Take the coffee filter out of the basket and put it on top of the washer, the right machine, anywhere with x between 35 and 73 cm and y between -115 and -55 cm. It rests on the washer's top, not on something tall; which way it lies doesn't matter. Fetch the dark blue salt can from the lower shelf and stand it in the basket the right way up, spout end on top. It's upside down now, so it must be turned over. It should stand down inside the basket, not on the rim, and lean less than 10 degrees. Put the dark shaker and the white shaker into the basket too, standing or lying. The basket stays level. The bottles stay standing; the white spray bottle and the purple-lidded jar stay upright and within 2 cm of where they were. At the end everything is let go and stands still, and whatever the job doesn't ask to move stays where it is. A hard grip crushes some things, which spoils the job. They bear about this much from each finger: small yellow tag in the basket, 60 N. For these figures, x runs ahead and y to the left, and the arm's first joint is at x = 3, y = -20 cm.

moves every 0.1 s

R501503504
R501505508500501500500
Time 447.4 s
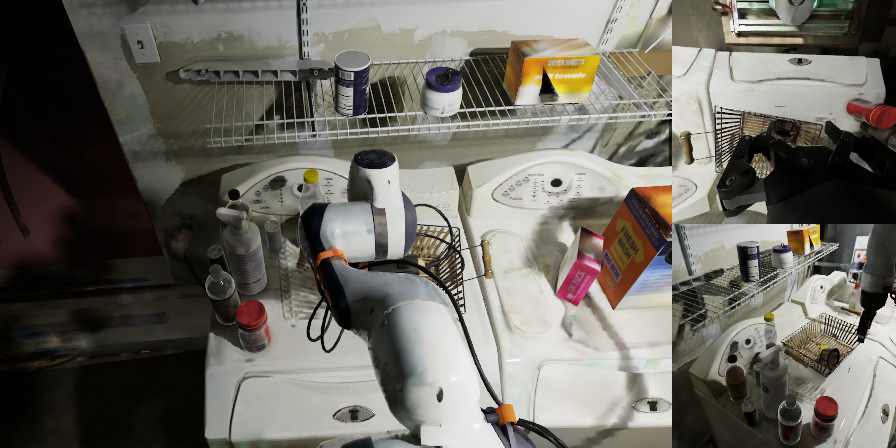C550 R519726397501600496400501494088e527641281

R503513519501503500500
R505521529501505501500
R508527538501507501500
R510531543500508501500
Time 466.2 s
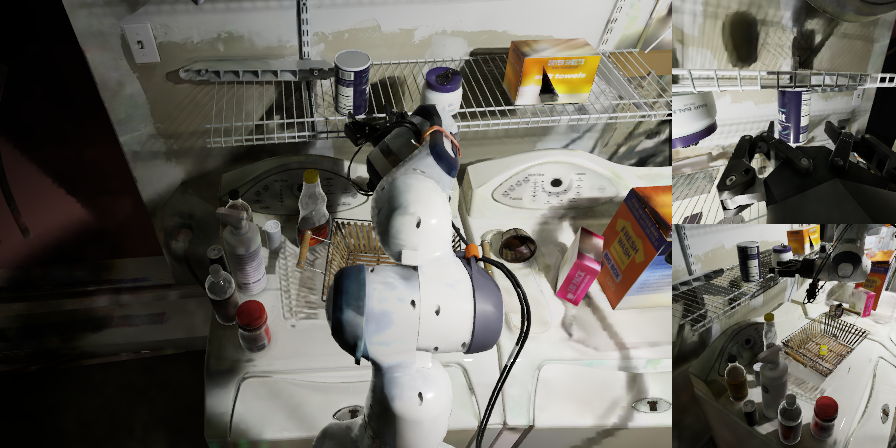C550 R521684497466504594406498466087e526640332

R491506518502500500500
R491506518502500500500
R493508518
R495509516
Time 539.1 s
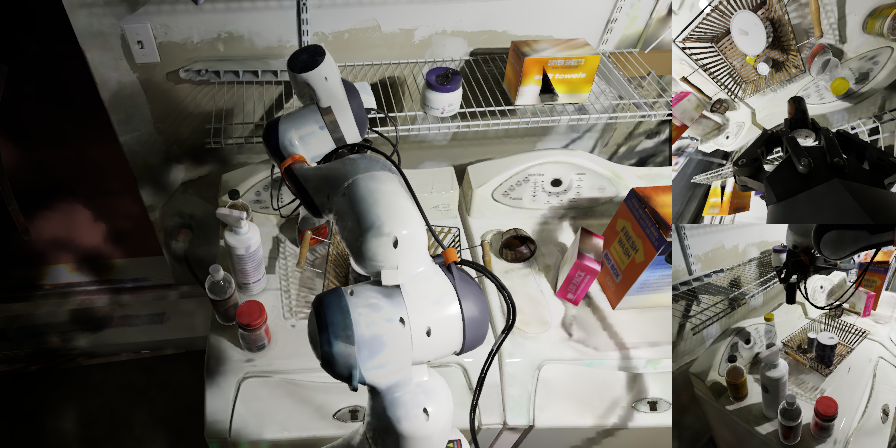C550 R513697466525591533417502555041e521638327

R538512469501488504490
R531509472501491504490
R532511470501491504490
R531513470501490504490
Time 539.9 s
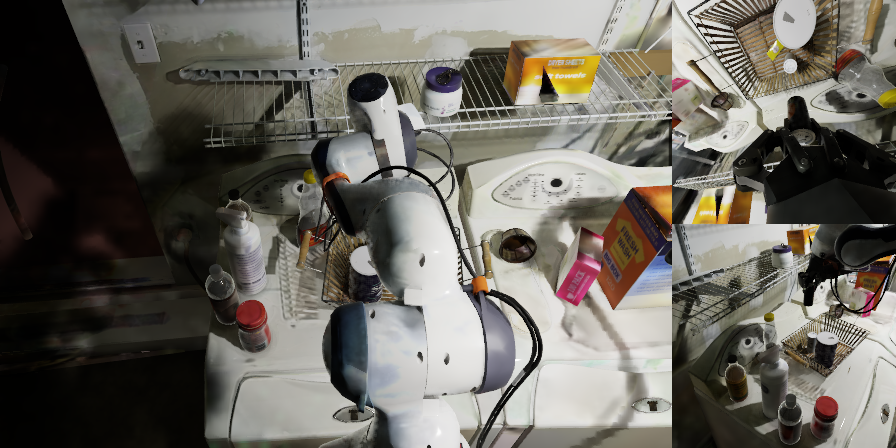C550 R534705459519592535410503543041e525637317

R533517469502489504490
R526514472502491505490
R527515471503491505490
R527516471503491504490
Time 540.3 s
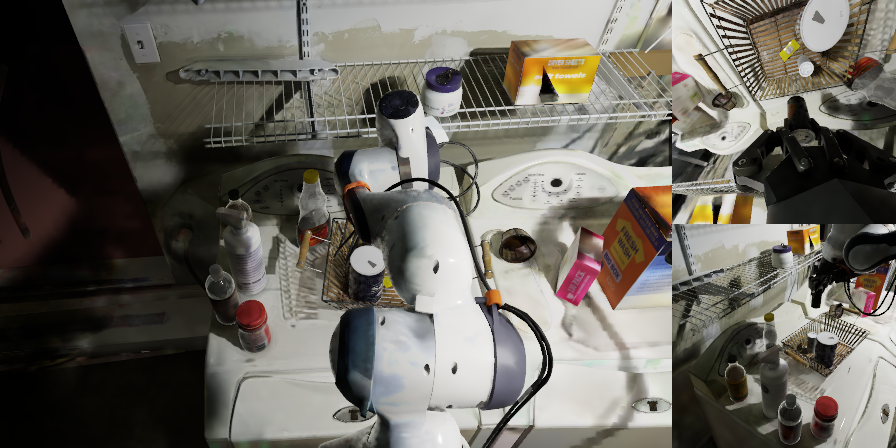C550 R544711456516592535407503536041e527636314

R531519470503490504490
R522513474503492504490
R520518475503493504490
R517522476503493504490
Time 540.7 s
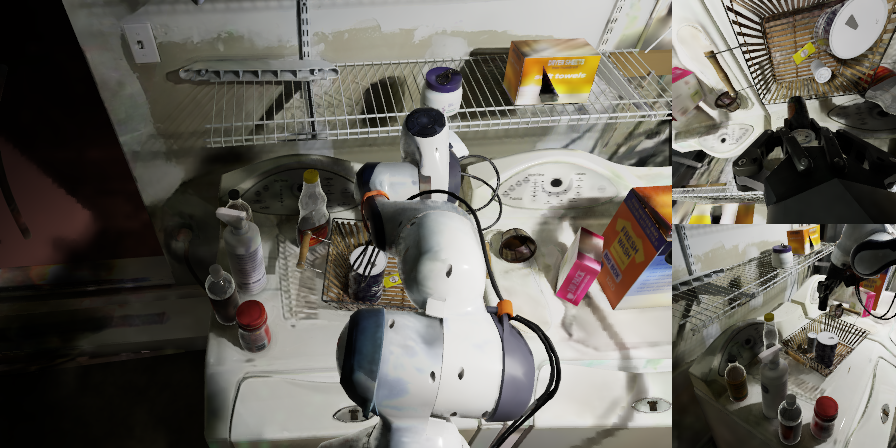C550 R554718451514592536404503529041e529636312

R515524477503493504490
R513532479503494504490
R509537482503495504490
R505536485503496504490
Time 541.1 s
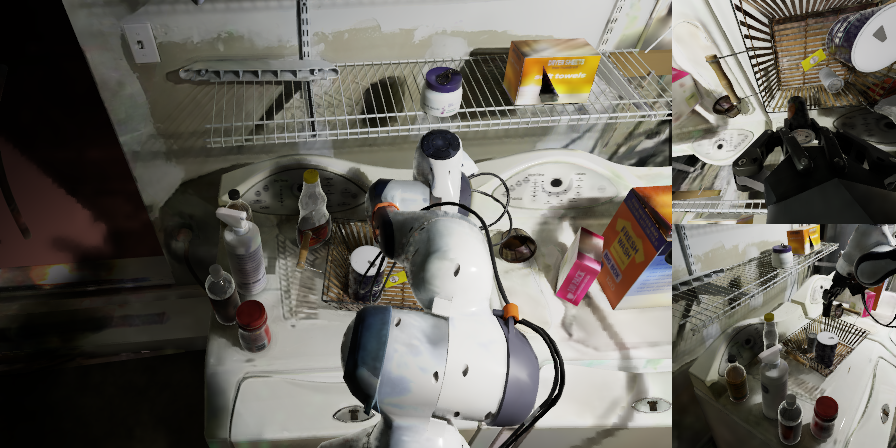C550 R558727448512592537403502524041e530637312

R502541488503497504490
R500545492503498503490
R500545494503499503490
R500547495503499503490
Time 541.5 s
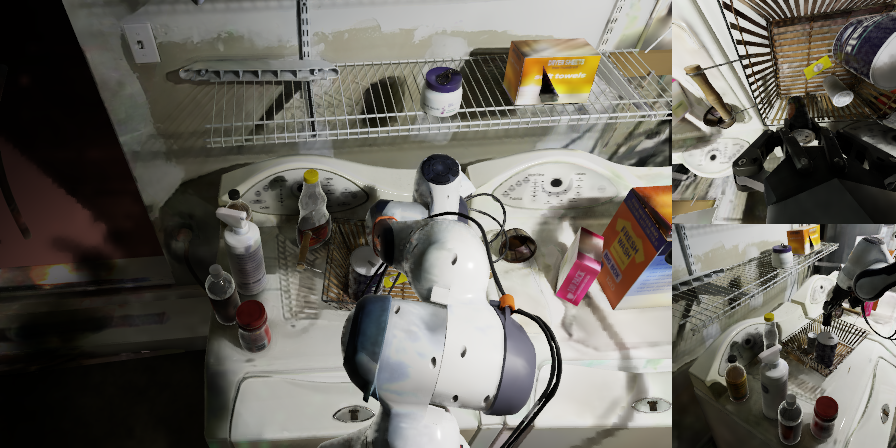C550 R558740447510592537403501523041e530637316

R501545495503499503490
R502541495502499502490
R501527494502499502490
R500522494502500502490
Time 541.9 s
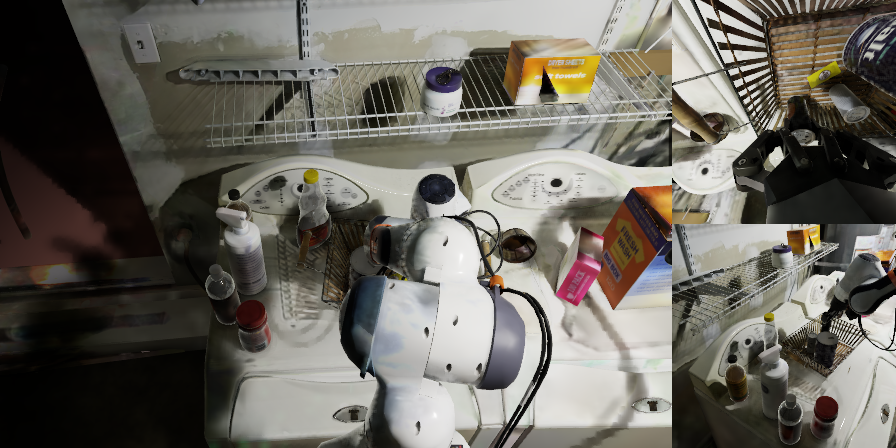C550 R559752447510593537403501523041e530638323

R500517494503500502490
R500516494503500502490
R499515493503499502490
R499513493503499502490
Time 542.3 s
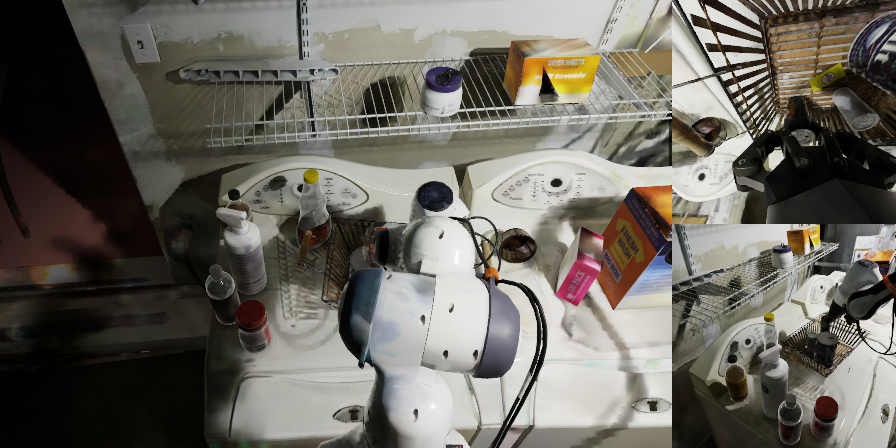C550 R559757447510592537403501523041e529639327

R499511493503499502490
R500510493503500502490
R500510493503500502490
R500508493503500502490
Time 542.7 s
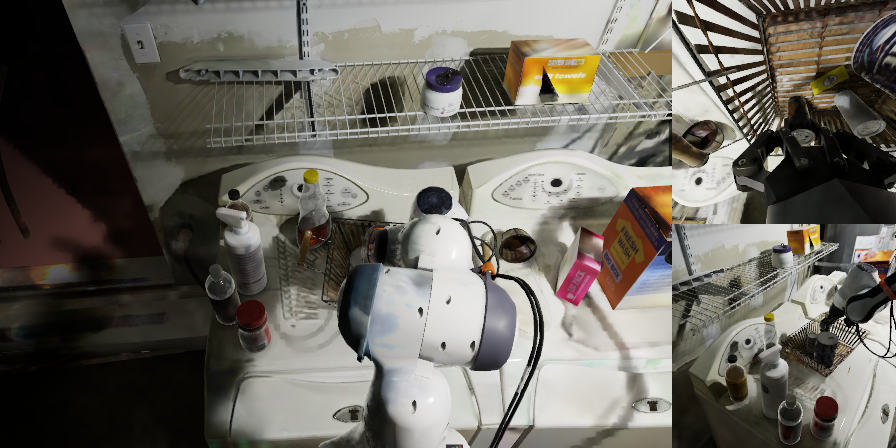C550 R559760447510592537403501522041e529639329

R500506493503500502490
R500505493503500502490
R500503492503500502490
R500501492502500502490
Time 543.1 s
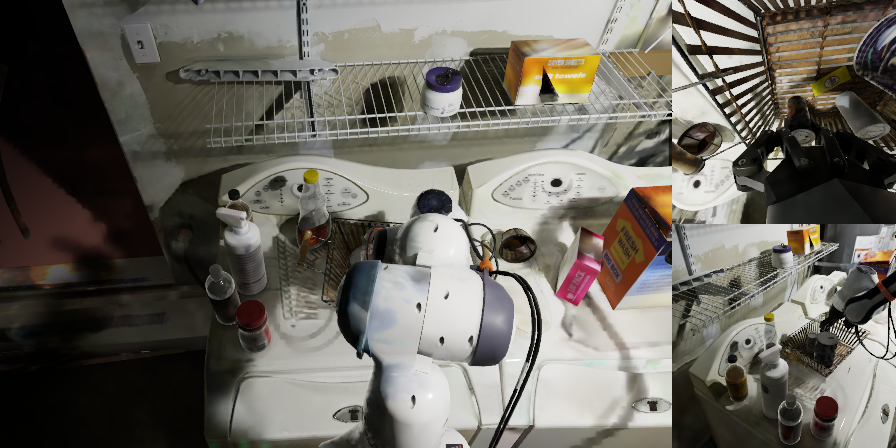C550 R559761447509592537403501522041e529640330

R500500492
R500499492
R500499492
R500499492
